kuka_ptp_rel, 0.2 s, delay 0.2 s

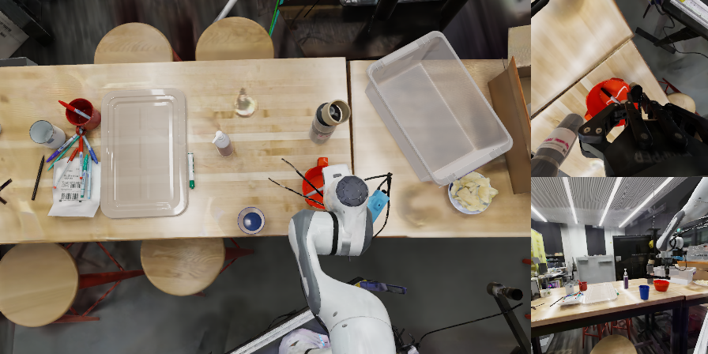R joints -3 -12 -38 -144 -10 135 -57, 335 -291 144, -3 -1 -100, -41 91 0, 22. Camera 349 -83 1401, 12 -7 -99, -50 -86 0

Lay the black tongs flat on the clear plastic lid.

PTP_REL {A1 0.80, A2 1.53, A3 2.30, A4 0.77, A5 1.62, A6 0.41, A7 9.63}
GRIP(0.0)
